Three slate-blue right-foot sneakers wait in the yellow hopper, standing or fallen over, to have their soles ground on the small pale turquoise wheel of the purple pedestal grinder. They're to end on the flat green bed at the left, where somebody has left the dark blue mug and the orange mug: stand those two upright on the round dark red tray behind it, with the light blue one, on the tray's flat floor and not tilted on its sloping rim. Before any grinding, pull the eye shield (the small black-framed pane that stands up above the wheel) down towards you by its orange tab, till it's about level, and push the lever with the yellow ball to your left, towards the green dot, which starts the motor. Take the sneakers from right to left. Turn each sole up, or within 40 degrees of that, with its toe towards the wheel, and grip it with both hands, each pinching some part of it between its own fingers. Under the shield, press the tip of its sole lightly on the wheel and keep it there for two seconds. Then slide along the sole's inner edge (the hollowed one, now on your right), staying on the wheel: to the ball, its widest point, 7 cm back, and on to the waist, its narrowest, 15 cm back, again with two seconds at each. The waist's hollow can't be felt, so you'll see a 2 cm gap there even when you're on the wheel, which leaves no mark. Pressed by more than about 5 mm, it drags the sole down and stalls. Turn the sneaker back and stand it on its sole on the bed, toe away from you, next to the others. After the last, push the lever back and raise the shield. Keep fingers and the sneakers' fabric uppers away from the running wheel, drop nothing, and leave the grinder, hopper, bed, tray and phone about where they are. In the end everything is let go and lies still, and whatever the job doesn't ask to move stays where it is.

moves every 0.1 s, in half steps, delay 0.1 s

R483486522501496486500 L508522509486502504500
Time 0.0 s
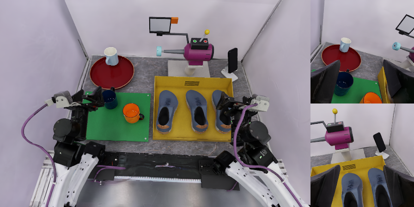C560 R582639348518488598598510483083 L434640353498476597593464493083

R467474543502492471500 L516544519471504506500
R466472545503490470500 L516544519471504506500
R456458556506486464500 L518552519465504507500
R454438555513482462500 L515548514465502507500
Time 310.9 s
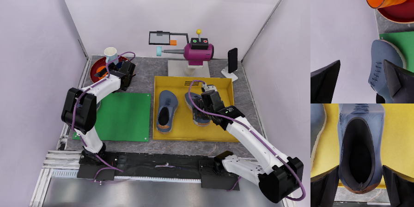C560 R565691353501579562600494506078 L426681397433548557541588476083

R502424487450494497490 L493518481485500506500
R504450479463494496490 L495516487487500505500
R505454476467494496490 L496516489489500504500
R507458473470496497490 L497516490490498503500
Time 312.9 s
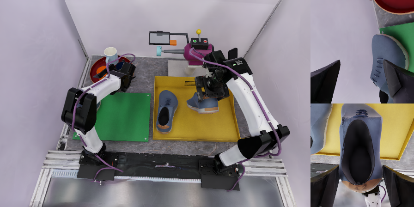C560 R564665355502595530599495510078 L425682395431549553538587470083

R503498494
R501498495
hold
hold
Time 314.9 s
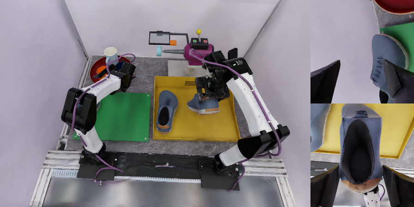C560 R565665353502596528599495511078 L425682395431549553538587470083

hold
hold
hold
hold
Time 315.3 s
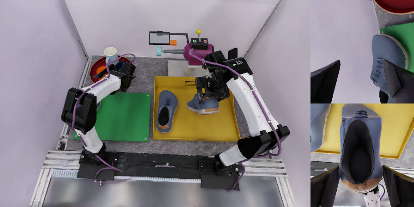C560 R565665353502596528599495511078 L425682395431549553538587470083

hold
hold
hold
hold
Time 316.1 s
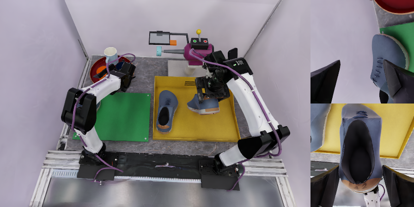C560 R565665353502596529599495511078 L425682395431549553539587470083

R529500502498478478490 L501508495498496492500
R543498502497468467490 L502510492498494489500
R557496501495462456490 L503516489497492488500
R561494501493460453490 L504524486494492485500
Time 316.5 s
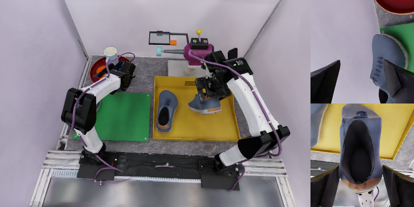C560 R567664354505595529598489519078 L425681394431549553540587472083

R563494500491458450490 L505530485493492483500
R562492503490456448490 L507534484490492483500
R562492503489454446490 L509538483490492483500
R559488505487454447490 L509540481487492482500
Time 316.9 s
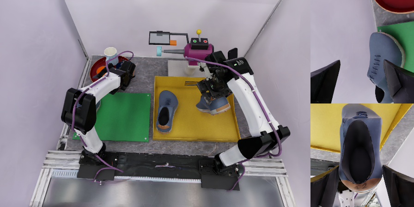C560 R574663354515594530589473537078 L425681393432552551546585474083

R557486506487452447490 L509542481487490482500
R554484505487452447490 L510544478484488481500
R553484508487450447490 L510546478484488481500
R549482508490450448490 L510550473483486480500
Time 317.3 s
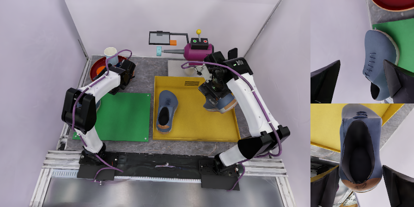C560 R580660356524591532574461555078 L426682391433557548552582476083

R546482507491448450490 L509550469482484478500
R536482509496446454490 L513550467481482476500
R525482515500446456490 L514550464480478475500
R508482521509446464490 L518552459479476473500
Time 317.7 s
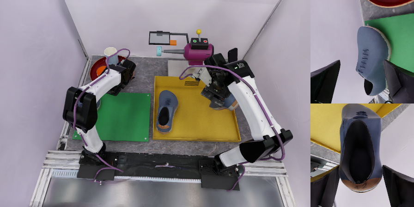C560 R584657357529588537552453571078 L428685388436564543560576477083

R495482526515446470490 L517554455476474472500
R479480527521448481490 L520552451476472472500
R465478528527450486490 L523552449475470470500
R444474524529452494490 L526550445474466469500
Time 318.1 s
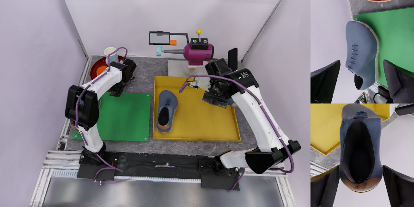C560 R582654358523583550529445578078 L431688385440572535571568481083

R428474519531452501490 L529548443473464467500
R415470509527454503490 L533546441473462467500
R410470502523458503490 L534544440472462468500
R424476501519468500490 L530540445472466472500
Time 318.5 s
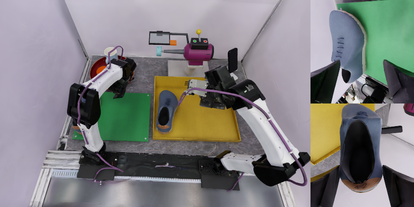C560 R572649358507576564512435575078 L435691380447581523582556489083

R429476493514472496490 L532538444472466472500
R431470485514474492490 L534536443472464472500
R436464482513476490490 L533532446472466472500
R438456474515478486490 L537530445470464473500
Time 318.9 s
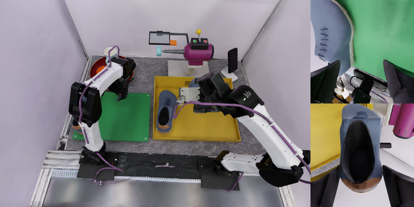C560 R560646354493574567497433574078 L440694376455588513589546497083

R444458473515482482490 L539528444469464472500
R452468477513488478490 L538526447470466473500
R447476473511486479490 L540522446469464474500
R448482471510486482490 L543520447469462474500
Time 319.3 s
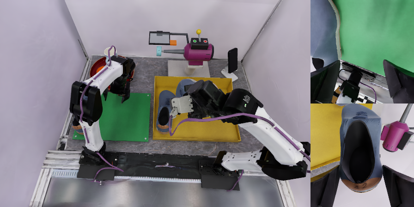C560 R548641347484573566481432570078 L445695372465594502593535507083

R450482471513488483490 L542518449469464474500
R444490468511486491490 L541516448467464475500
R439496468510486494490 L542514449467464475500
R438502469508488498490 L543512451467464475500
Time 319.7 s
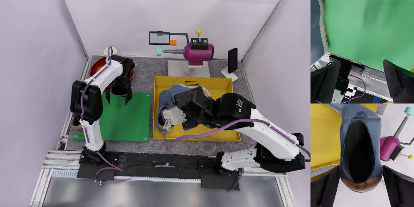C560 R538640339477574563468433567078 L450696368475597493595526518083

R432508468507486500490 L546510452466464474500
R428514468505486504490 L549508453466462474500
R423520469502486508490 L550506454464462475500
R416532468498486508490 L552504455464462475500
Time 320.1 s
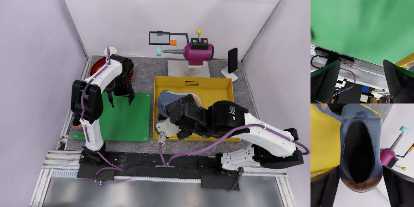C560 R530641332469575559461434564078 L455697365487598484594518529083

R408548466496486505490 L555502456463460473500
R412556469494486501490 L552502458464462475500
R415564471496488498490 L553498457461462474500
R422562479500490496490 L551498456461464474500
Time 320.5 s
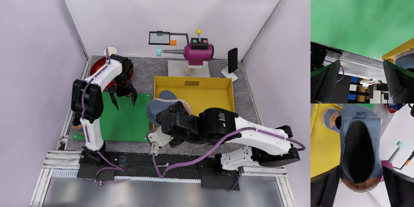C560 R520645326462576552456435562078 L462696362500597477591510541083

R431558485501492495490 L548498455461466477500
R444546491503494494490 L538502459463470480500
R454542497505496492490 L533502457462474483500
R462540499508496490490 L528504458463476485500
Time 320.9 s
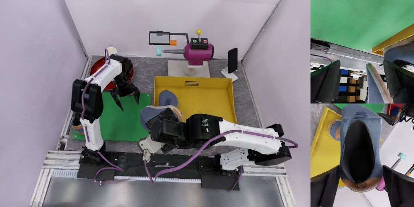C560 R512652323461579548451438562078 L468695361512596473586504550083

R465540500509496488490 L525504460464478486500
R468542500509496488490 L523504461465478488500
R470538504509496488490 L520502463467480487500
R474536504510498489490 L518502464468480489500
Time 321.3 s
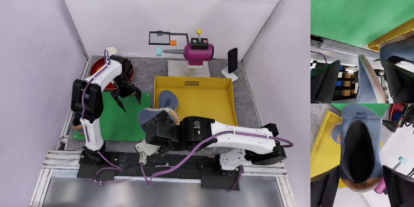C560 R509655322463580547448440561078 L471694359518594470583502555083

R475534505512496488490 L519502465468482489500
R474534504512496488490 L520502467470482488500
R478532506512498488490 L517502469471484490500
R482526506511498491490 L512502470472488491500
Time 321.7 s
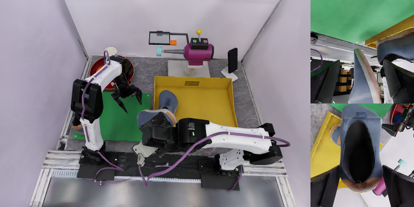C560 R507658322464581547446441560078 L473694358522592467581502559083

R486520508511500491490 L509502472474490492500
R491518508512500493490 L507504473475490494500
R491516508512500493490 L507504473475490494500
R491516508512500493490 L507504473475490494500
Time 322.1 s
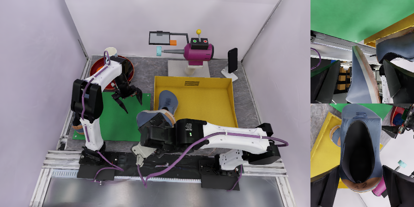C560 R506659322464581547445441560078 L473694358523591466580502560083

R491514508510500494490 L506504475478492494500
R494508510509502495490 L505502481482494497500
R499500510506502499490 L504500486489498497500
R502494508 L502498492495498499500
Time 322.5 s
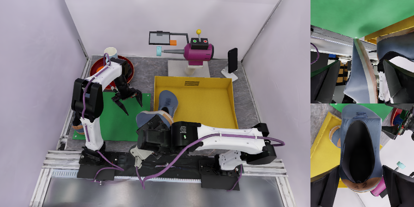C560 R505661322467581549443441558078 L474695355526588460578506563083

R505494504
R505496501
R504498500
R504498500
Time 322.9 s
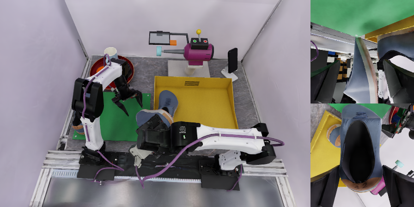C560 R505661323467580551443440557078 L474694354527586458577507563083

R504498500
R504500500
R503498498
R503498498
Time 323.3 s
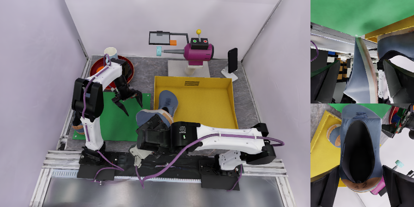C560 R505661323467580551443440557078 L474694354527586458577507563083

hold
hold
hold
hold
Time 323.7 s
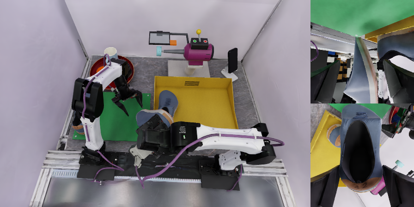C560 R505661323467580551443440557078 L474694354527586458577507563083

hold
hold
hold
hold
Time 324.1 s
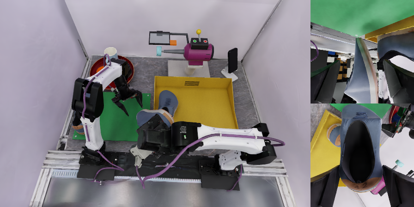C560 R505660323467580551443440557078 L474694354527586458577507563083

hold
hold
hold
hold
